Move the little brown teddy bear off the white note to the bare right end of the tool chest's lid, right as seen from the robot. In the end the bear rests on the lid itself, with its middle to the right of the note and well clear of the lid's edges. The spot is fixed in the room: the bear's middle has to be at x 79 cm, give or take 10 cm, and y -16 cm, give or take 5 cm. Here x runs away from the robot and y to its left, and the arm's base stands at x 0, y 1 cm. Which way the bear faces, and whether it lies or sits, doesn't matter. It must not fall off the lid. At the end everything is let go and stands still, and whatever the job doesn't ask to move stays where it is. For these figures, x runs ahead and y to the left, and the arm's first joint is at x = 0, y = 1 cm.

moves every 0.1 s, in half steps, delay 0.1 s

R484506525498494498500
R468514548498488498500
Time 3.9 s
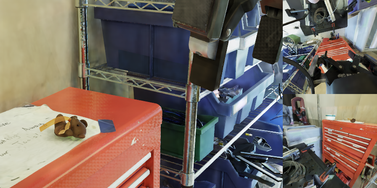C519 R519524324491599512431502427088e637458273

R456516566498484498500
R446516582499480496500
R440514591497478495500
R435514596497476495500
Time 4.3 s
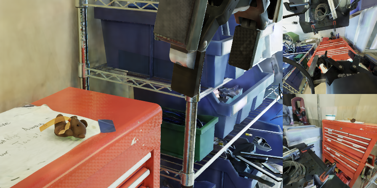C519 R515528330491599510436502423088e632456277

R445508578499480496500
R445508578499480496500
R443508579499478496500
R439508587499476496500
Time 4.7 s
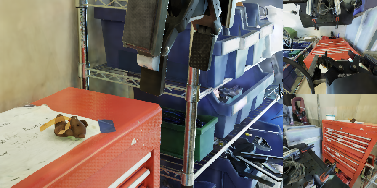C519 R508531341492599508443502418088e622453285

R448506576499482496500
R447510580499480496500
R444514584501478496500
R438514591501476496500
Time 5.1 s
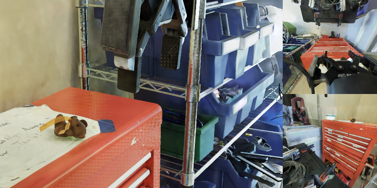C519 R502534350493600506451502413088e612452292

R450510577500482498500
R447514578498482498500
R444516582498480498500
R440518591499476496500
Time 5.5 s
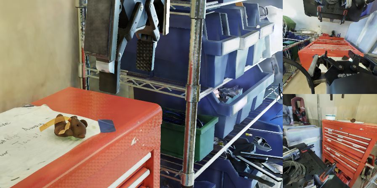C519 R495537360494600504459501409088e603453299

R450514577501480496500
R449518581501480496500
R447520580499478496500
R445522588499476496500
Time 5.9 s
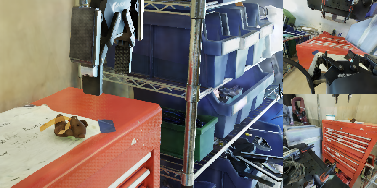C519 R490541368495600503466501406088e595455306

R454516574499480496500
R456522576497480493500
R454524576497480493500
R453526580497478493500
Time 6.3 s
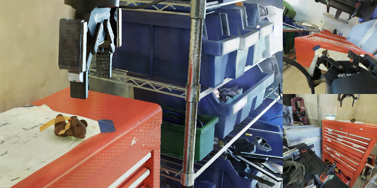C519 R482546379496600502476501403088e585460314

R459522571499482494500
R464522566499482494500
R469518556499484494500
R472514551499484494500
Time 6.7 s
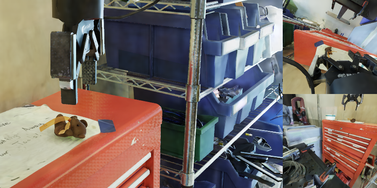C519 R477551387497600501483501401088e578465321

R477510546499486496500
R480508541499488496500
R486504536499490496500
R489502532499492496500
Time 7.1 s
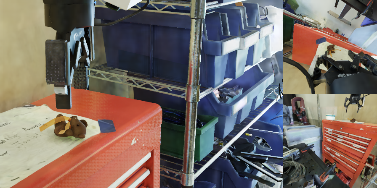C519 R473554392498600500488500401088e573470325

R489500528499492496500
R491500529499492496500
R491500529499492496500
R494498525500492498500
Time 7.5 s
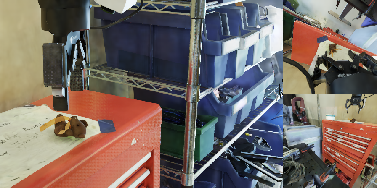C519 R472556394499600500491500400088e571473328

R497496520500494498500
R500492516
R501490515
R501490513
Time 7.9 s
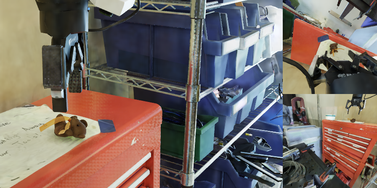C519 R471557395499600499492499400088e570474329

R501490513
R502492511
R501496506
hold
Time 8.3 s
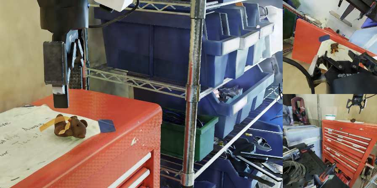C519 R471556397500600500493500400088e569475329

hold
hold
hold
hold
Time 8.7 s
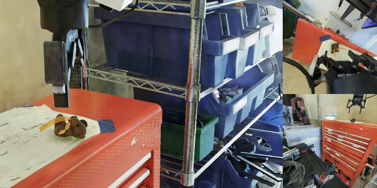C519 R471556397500600500493500400088e569476330

hold
R495522503
R492546508500502500500
R491568510
R490582510
R490572510
R494558507
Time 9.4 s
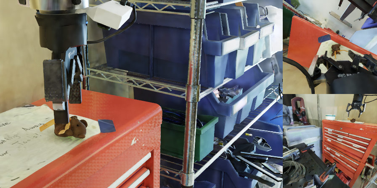C519 R470564398502600498494499400088e567478331

R497534503503504503460
R500516502503504505460
R502504502503504505460
R502502502503504505460
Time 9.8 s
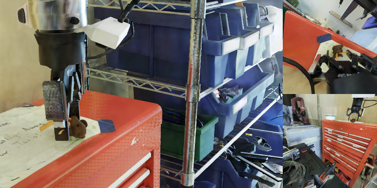C519 R470570398502600498494498400072e565480333

R502502500503504505460
R502502500503504505460
R505502497502504502460
R507500495502504500462
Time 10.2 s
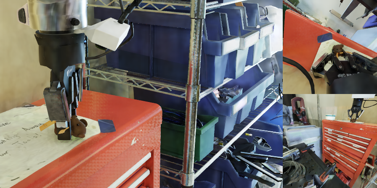C519 R469570399501600499494499400035e566480333

R506498493500502500469
R505498495500502500469
R503498497500502500469
hold
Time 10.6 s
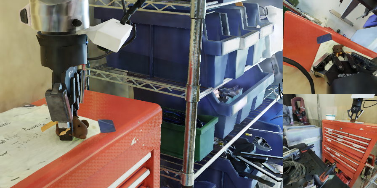C519 R470570398500600500493500400031e566479332

hold
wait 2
R498482502
R498466502
R501446521
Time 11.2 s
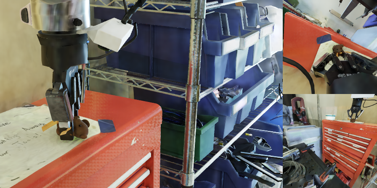C519 R470570398500600500492500400031e567478332

R504432536
R505444534
R503466523
R500486510497496497490
